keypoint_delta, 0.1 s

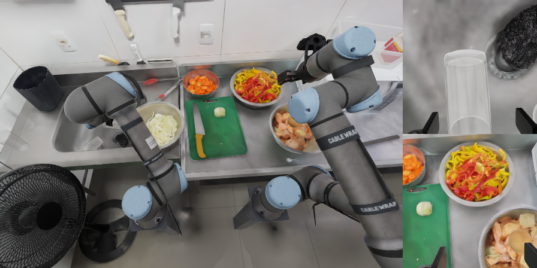R 344 556 558, -4 88 48, 100 1 6, 88. L -608 1096 755, -28 96 0, -19 -6 -98, 88. Camera 978, -1 86 51, 100 1 0

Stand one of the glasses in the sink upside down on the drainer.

L511544508506502500502501500
